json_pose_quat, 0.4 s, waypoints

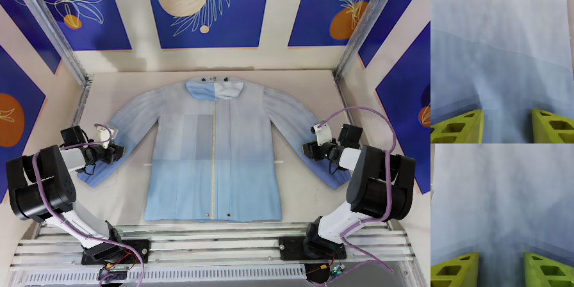R 363 -373 22, 67 23 -71, 34 -94 1, 31. L 373 368 22, 64 -28 -71, -40 -91 0, 34. Camera -116 -7 857, 51 0 -86, -2 -100 -1
{"right": {"position": [0.363, -0.373, 0.022], "rotation": [0.059, -0.910, -0.162, -0.376], "gripper": 0.031}, "left": {"position": [0.373, 0.368, 0.022], "rotation": [0.077, 0.905, -0.191, 0.372], "gripper": 0.034}}

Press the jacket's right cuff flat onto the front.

{"right": {"position": [0.362, -0.371, 0.018], "rotation": [0.063, -0.911, -0.170, -0.371], "gripper": 0.000}, "left": {"rotation": [0.077, 0.905, -0.192, 0.372], "gripper": 0.000}}
